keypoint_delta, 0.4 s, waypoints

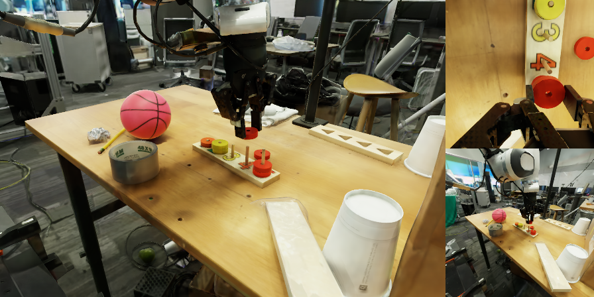R 51 206 503, 10 99 0, 74 -8 67, 35. Camera 305, 1 44 90, 100 -2 0

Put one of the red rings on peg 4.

R515517515500498521449507476
